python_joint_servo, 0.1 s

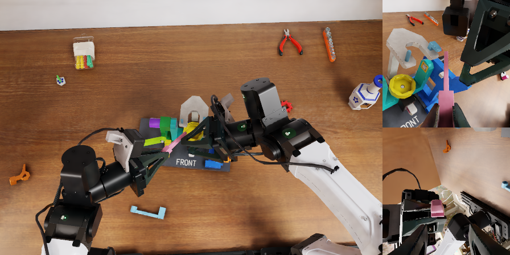R joints 26 80 61 -30 -55 60, 248 23 247, -2 91 -42, -24 -42 -88, 37. L joints -10 45 30 -10 48 -5, 233 85 236, 47 -83 -29, -73 -55 41, 11. Camera 33 35 906, 36 -2 -93, -4 -100 1
right.servo_j([0.455, 1.398, 1.065, -0.523, -0.968, 1.050])
right.gripper.move(0.037)
left.servo_j([-0.167, 0.778, 0.521, -0.173, 0.840, -0.083])
left.gripper.move(0.011)

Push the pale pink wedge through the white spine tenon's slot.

right.servo_j([0.450, 1.375, 1.072, -0.527, -0.990, 1.031])
left.gripper.move(0.000)
